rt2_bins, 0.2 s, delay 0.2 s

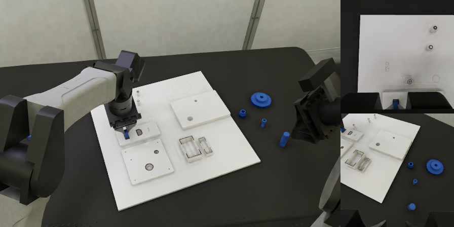R 284 -374 125, 57 41 -71, 57 -82 -1, 32. L 428 34 39, 43 7 -90, 19 -98 1, 7. Camera -121 -5 711, 66 -10 -75, -16 -99 -1

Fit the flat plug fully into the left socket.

0 128 128 128 128 128 128 148 128 128 128 128 128 128 255
